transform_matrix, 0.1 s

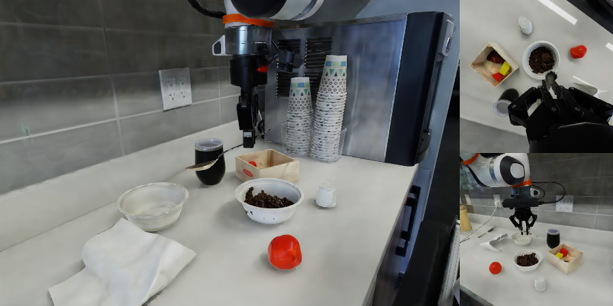R 439 16 178, 0 0 -100, -50 86 0, 18. Camera 89 454 339, 64 -70 -32, -74 -67 -4
matrix: -0.865 -0.502 0.003 0.439 -0.502 0.865 -0.001 0.016 -0.002 -0.002 -1.000 0.178; gripper: 0.018

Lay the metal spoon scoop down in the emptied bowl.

matrix: -0.778 -0.628 -0.007 0.472 -0.628 0.778 -0.004 0.049 0.008 0.002 -1.000 0.176; gripper: 0.000
